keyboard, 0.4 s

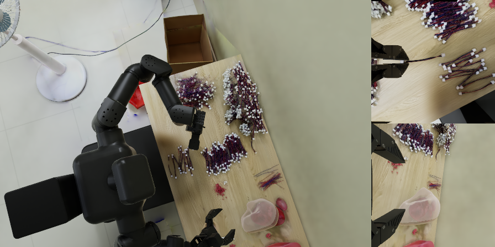R 212 1286 -323, 68 59 43, 53 1 -85, 108. L 43 1347 119, 0 100 0, -98 0 21, 7. Camera 1421, 0 99 11, 100 0 0

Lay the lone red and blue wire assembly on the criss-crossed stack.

L> a22 f5 s83 e17 x7
